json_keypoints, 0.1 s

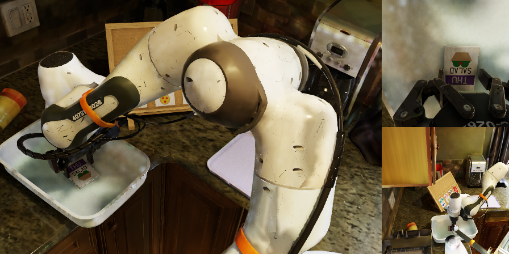R 433 404 29, 0 -1 -100, -68 73 -1, 66. Camera -255 192 837, 73 -8 -68, -4 -100 8
{"arm": {"points": [432.9, 404.7, 149.3, 462.5, 372.3, 29.6, 403.7, 435.2, 29.0]}}

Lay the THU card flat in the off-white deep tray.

{"arm": {"points": [435.8, 402.2, 180.9, 467.9, 366.4, 61.2, 403.9, 436.2, 60.6]}}
